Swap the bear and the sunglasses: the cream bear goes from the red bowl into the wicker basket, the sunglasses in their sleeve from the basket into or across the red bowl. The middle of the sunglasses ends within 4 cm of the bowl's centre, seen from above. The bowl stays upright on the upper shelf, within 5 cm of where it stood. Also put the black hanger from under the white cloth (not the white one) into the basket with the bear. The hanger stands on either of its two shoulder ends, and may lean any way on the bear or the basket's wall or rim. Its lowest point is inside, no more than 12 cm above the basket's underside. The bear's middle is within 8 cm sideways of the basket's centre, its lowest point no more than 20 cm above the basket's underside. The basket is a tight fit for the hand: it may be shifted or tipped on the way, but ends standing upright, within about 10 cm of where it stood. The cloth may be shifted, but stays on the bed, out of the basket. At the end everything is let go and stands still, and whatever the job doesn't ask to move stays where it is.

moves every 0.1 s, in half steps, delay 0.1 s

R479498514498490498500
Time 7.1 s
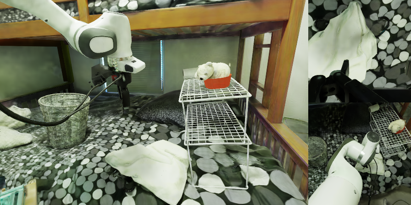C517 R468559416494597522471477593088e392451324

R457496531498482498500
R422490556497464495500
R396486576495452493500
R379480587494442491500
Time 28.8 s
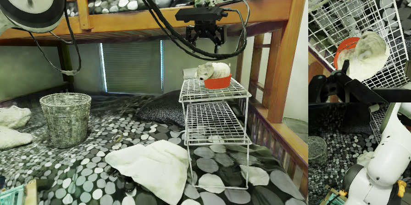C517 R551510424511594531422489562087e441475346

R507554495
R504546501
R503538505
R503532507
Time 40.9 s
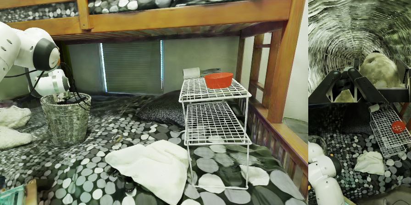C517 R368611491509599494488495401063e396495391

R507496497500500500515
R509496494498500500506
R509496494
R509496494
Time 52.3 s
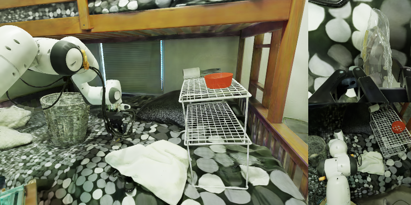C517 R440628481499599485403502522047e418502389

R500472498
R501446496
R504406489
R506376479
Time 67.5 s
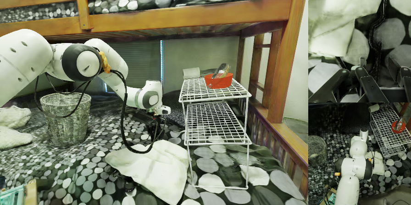C517 R497628466498600498437500578041e437507381

R508522510
R508518510
R508512510
R508506510
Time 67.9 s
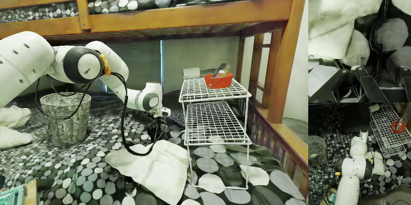C517 R497630466498600498438500578041e437508381

R508504510
R507502507503500496460
R504502503502500498460
R502500500500500498462
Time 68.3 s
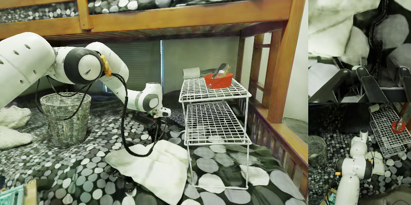C517 R498630467499600499437500578034e437509381

R500500500500500500472
R498500498500500500481
R498500498500500500490
R498500498500500500493
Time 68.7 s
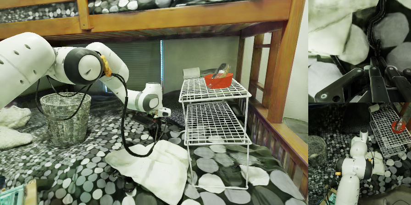C517 R498630467499600500437500578008e437509381

R498500498500500500493
R498500498500500500493
hold
R494482499
R491464502
R480446506501500504493
R467428512504500509493
R446420518510502524493
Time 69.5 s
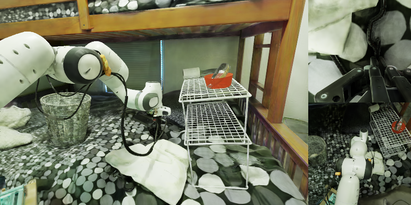C517 R499628469500600501437499578008e437508381

R423420520513502537493
R418420515520500545493
R423420510527498548493
R437420500534498545493
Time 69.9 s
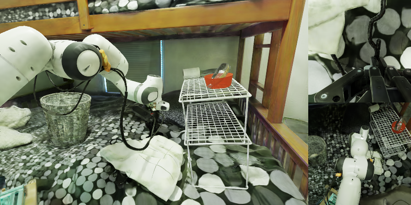C517 R491619474487599509440484579007e438504378

R448418494539500542493
R447408490542498537493
R445398491545496531493
R428378494547488521493
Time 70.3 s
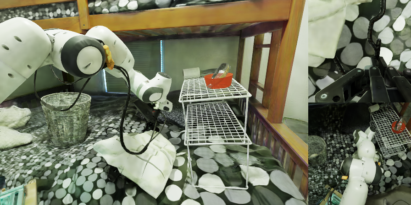C517 R486610476468590529447458574007e444498370

R413362496547482511493
R401350493546478503493
R394346490545474497493
R396346482544474494493
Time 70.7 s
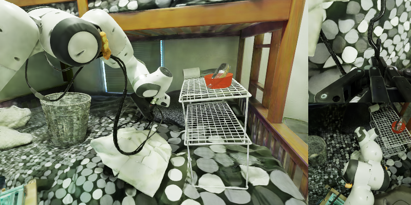C517 R477592479459578547447438557007e444488360

R401350475542474492493
R408354468539476489493
R415354463537476489493
R423354457535478488493
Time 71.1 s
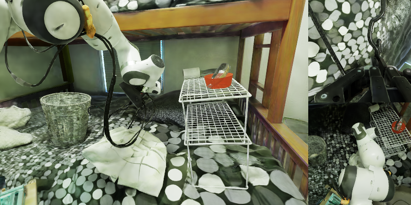C517 R465569481455567559440428536007e439475350

R424352451534478490493
R425352447534478492493
R427352445532478492493
R427354447532478490493
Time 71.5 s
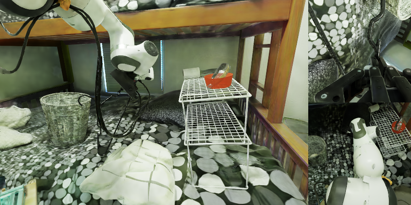C517 R455547478450556566436425516007e428465342

R426354449533478488493
R420354458533480488493
R417354466533480488493
R408356480533482488493
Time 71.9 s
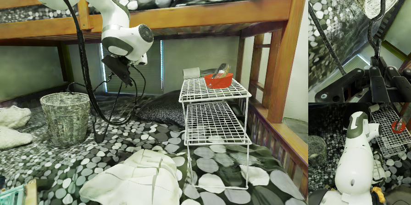C517 R446525473445546570434425497007e414457337

R400358493535482488493
R393362508535482488493
R389364517535482488493
R385362527534482490493
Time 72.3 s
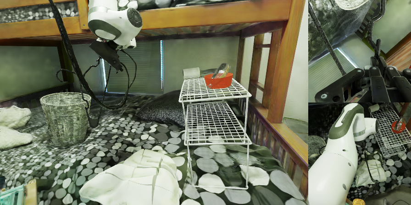C517 R432504475440536571433428480007e398453337

R383356535534482490493
R383352538536482491493
R384350541538482493493
R377362546538480493493
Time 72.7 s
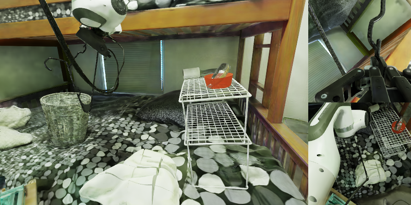C517 R415485481436529571433435466007e389453337

R370374550538480493493
R359404565536482495493
R351428575535484497493
R348454581533484498493
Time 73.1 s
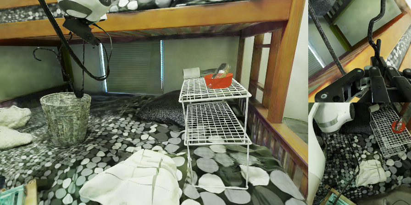C517 R396470489431521569434443452008e386453337

R352468583533484500493
R383474569528486501493
R412474556526488503493
R456474536520490504493
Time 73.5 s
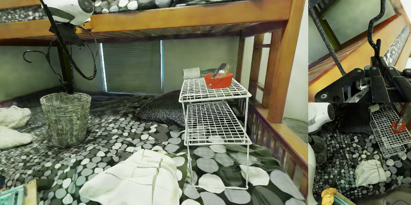C517 R373469499428516568435450443008e391454340

R483474523516492503493
R497474514512494502493
R498476508512496500493
R493478505510496500493
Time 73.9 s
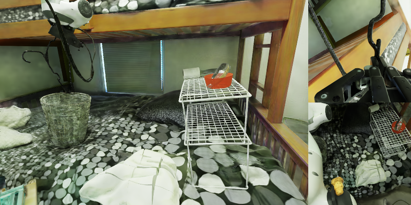C517 R370469502427512567437450440008e398455342

R489480504509496498493
R489482502507498497493
R495488503
R498496502
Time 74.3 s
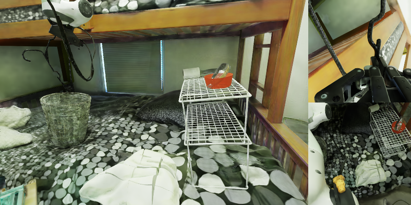C517 R369466503426510566438453438008e399455343

hold
hold
hold
hold
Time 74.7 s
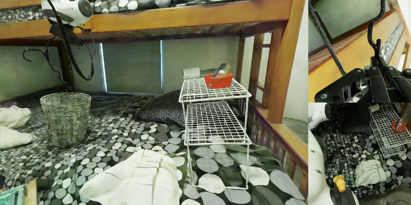C517 R369466503426510566438454437008e399455343

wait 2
R507528503
R517554507498502502493
R522582512
R526600513
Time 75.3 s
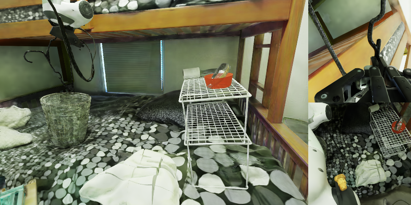C517 R370469504426511567437453438008e401456344

R526600513496500501493
R528600514496502501493
R528598515
R526594513496502501493
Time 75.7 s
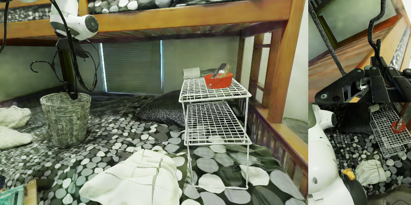C517 R374483506427511567437452439008e407458347

R524596513
R524598513496502501493
R522592512496502501493
R520594512493502503493
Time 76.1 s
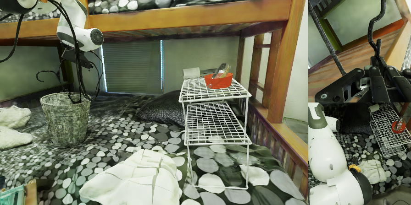C517 R378497509428512568436450441008e414461351

R520596514493500505493
R516584511493500503493
R514588513493500505493
R514590513493500507493
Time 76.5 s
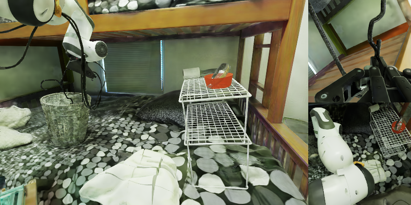C517 R380510511428512568437447443008e420466355

R510574512495500505493
R510576512495500507493
R511574514493500507493
R511562514495500507493
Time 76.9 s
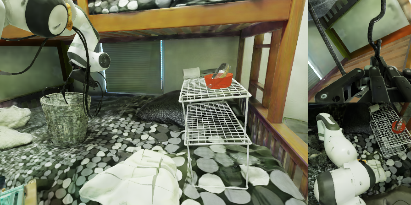C517 R381522512427513568439443445008e425471360

R510556514495500505493
R508548514497502506493
R508542514
R508532512
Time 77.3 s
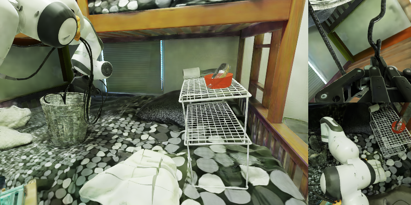C517 R382532513427512567441440447008e428476363

R506524509
R507520507
R505518505
R507512505
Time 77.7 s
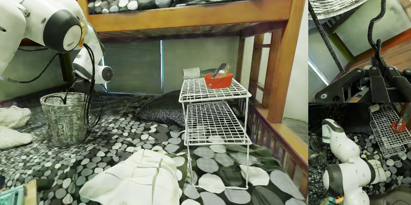C517 R382537514427512567441439447008e430478365

R507510505
R507512505
R505512505
R506508503
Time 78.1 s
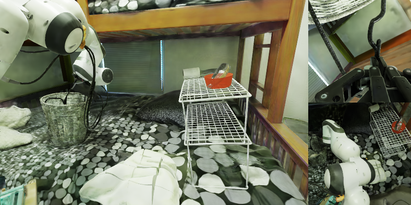C517 R381539514427512567441439447008e430479366

R507504503
R509500504
R509498504
R509496504500502502527
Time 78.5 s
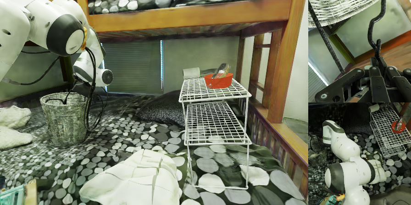C517 R381540514427512567441439447008e431480366

R509496504500502502527
R508496502500502502526
R504496501500500502516
R502494498500500502507
